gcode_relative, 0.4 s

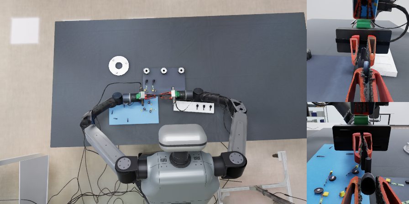R 391 48 91, 0 100 -1, 100 0 1, 13. L 389 99 100, 1 -100 -2, -100 -1 0, 5. Camera 170 116 1482, 13 -1 -99, -4 -100 0

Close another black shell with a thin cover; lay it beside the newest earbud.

T1 G91 G1 X-1.0 Y3.4 Z0.0 A0.0 B0.0 C0.0 S0.0
T2 G91 G1 X0.0 Y-4.0 Z1.3 A0.0 B0.0 C0.0 S0.0
